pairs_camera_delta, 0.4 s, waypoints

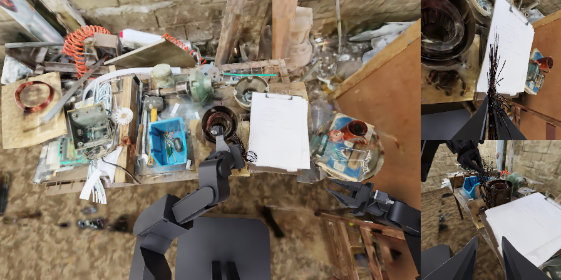R 393 148 614, -85 -38 37, 48 -85 22, 29. L 92 34 647, 50 -28 82, 82 -17 -55, 7. Camera 885, 0 -25 -97

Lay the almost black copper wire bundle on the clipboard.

R: position x=+0 y=+0 z=+0 grip=+1 | L: position x=+123 y=-60 z=+74 rotation rx=-5.4 ry=+21.1 rz=-1.7 grip=-7
